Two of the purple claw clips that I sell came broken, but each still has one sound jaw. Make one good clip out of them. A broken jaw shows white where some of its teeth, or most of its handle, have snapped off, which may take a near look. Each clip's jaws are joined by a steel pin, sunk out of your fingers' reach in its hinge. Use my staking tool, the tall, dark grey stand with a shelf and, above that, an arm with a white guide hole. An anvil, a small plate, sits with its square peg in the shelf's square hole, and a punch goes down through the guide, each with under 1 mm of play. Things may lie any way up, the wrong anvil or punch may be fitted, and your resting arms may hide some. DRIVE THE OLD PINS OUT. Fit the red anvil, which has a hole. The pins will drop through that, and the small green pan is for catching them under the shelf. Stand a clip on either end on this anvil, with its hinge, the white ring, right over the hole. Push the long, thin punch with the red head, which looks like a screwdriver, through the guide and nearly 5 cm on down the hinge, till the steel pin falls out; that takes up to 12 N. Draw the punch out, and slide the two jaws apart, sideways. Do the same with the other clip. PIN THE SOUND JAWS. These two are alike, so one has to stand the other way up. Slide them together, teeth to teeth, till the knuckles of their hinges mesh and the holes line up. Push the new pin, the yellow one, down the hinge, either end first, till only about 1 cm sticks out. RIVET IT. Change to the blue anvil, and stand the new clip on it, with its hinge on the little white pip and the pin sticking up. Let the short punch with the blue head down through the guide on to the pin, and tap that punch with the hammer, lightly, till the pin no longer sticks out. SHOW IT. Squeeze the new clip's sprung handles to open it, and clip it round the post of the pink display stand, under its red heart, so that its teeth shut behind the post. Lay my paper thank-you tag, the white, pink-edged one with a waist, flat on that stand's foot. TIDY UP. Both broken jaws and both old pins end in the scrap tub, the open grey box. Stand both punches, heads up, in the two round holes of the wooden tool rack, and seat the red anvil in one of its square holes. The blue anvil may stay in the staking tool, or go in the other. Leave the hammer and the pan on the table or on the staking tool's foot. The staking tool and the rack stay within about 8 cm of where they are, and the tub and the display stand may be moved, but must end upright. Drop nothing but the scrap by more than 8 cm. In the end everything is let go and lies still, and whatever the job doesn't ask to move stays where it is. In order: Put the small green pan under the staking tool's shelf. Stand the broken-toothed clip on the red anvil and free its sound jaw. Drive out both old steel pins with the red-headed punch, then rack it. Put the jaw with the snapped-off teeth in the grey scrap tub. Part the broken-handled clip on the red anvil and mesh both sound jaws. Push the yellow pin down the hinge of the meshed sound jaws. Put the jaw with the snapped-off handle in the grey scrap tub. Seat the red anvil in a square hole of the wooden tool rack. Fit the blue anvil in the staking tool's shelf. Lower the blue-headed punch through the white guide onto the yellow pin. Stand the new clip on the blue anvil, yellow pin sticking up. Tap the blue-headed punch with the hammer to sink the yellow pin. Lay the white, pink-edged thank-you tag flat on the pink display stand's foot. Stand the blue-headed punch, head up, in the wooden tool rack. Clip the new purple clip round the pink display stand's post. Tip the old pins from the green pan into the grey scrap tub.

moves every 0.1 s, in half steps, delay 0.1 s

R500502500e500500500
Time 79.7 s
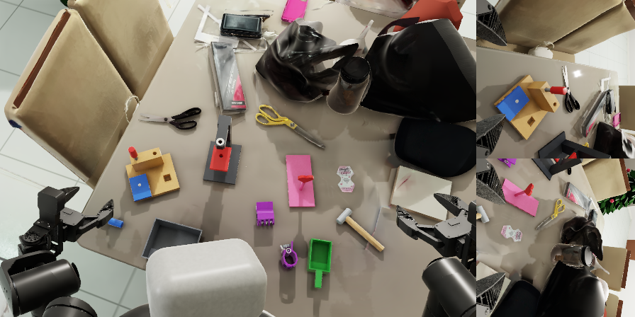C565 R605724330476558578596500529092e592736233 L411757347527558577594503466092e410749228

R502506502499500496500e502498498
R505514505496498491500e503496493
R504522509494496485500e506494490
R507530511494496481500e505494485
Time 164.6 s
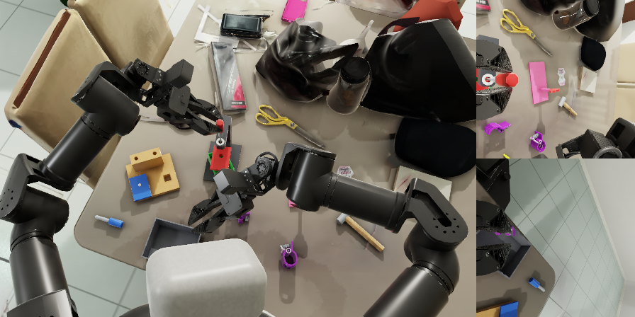C565 R474747317427558464455499589014e593690296 L495726377575565489485500401018e402701314

R524534513506476507500e477498517
R535540510507474503500e477498517
R545546508510474500500e479498517
R554548504510472500500e479498515
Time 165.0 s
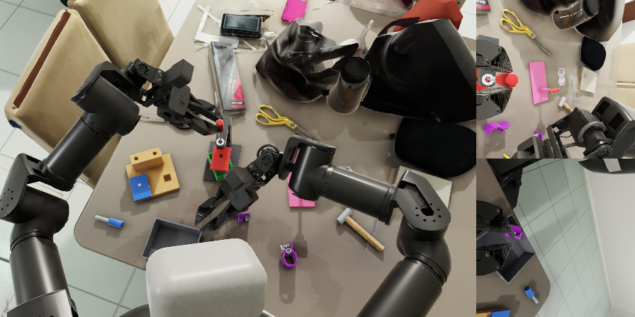C565 R479752319431557454440492580014e589689299 L495726377575565489485500401018e402701314

R566550499512470497500e479496515
R576554501513468493500e479496515
R584550499512466491500e479496515
R588548498512468489500e480496513
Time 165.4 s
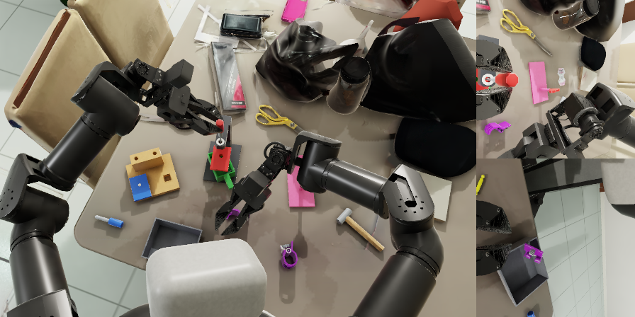C565 R493762318445562444423487562014e585689302 L495726377575565489485500401018e402701314

R594546499512468489500e482496512
R597542500511468487500e482496510
R599538502511470485500e484496510
R595530503509470486500e484496510
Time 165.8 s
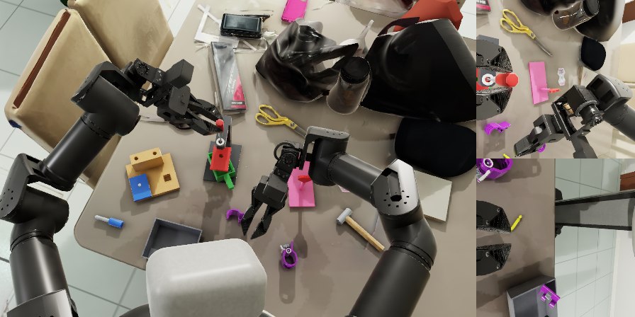C565 R513770317464571439409489540014e581688304 L495726377575565489485500401018e402701314

R594524505509472486500e484498510
R586518507508474488500e487496507
R578514509506478488500e487498507
R565510508506482488500e489498507
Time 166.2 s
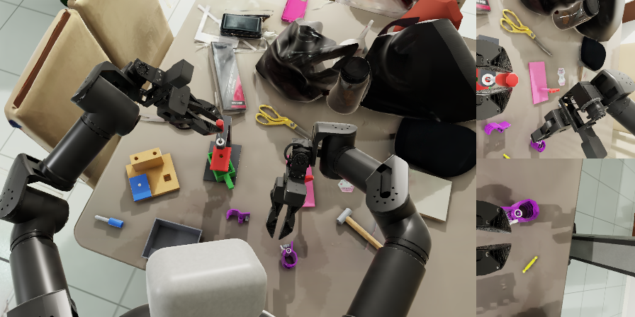C565 R533775318485577438402496518014e579687306 L495726377575565489485500401018e402701314

R555506506504484491500e493496504
R538504506503488493500e495498503
R522504505503494495500e496500501
R509502502e500498500
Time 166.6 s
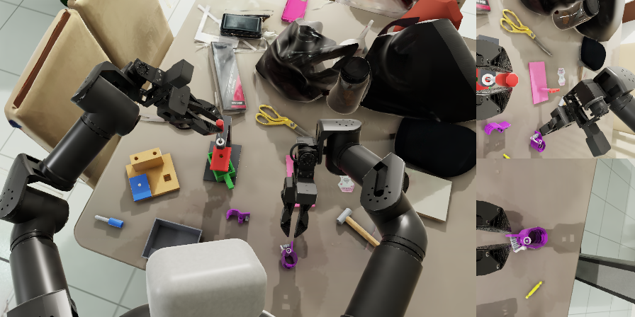C565 R541776319494579439401500510014e577687307 L495726377575565489485500401018e402701314

hold
hold
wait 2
R500510492
R498518484
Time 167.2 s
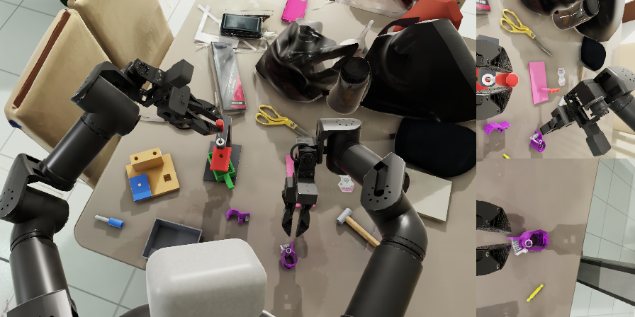C565 R542776319495579439400500509014e578687307 L495726377575565489485500401018e402701314

R497514486
R497514486
R496520484
R496518484
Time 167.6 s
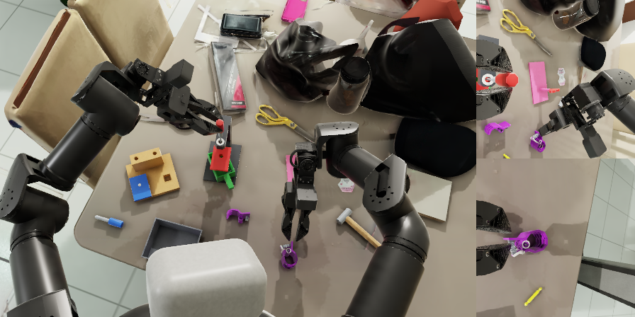C565 R542779316495579439400501509014e578687306 L495726377575565489485500401018e402701314

R495512489
R496510491
R499508494
R499504496
